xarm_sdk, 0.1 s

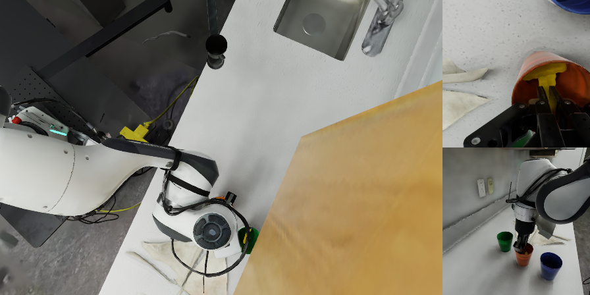R 570 256 54, 7 3 -100, -26 97 1, 10. Camera 480 344 966, -5 5 -100, 74 68 0
arm.set_servo_cartesian([569.8, 256.0, 53.9, 179.4, 4.3, -165.1])
arm.set_gripper_position(93)

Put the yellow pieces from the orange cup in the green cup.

arm.set_servo_cartesian([568.2, 254.1, 64.4, 179.6, 14.5, -165.1])
arm.set_gripper_position(0)
